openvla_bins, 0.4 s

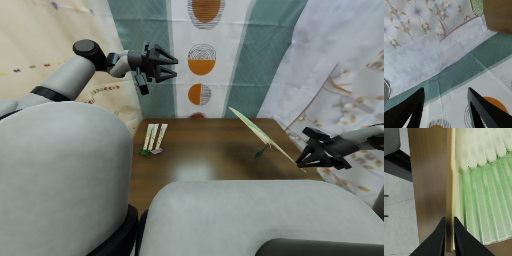R 392 130 389, -62 64 45, 17 -45 88, 9. L -60 -203 364, 98 6 19, -20 33 92, 49. Base. Camera 533, 0 -70 -72

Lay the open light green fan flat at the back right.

171 133 127 139 153 96 0 128 128 128 128 128 128 141 128 128 128
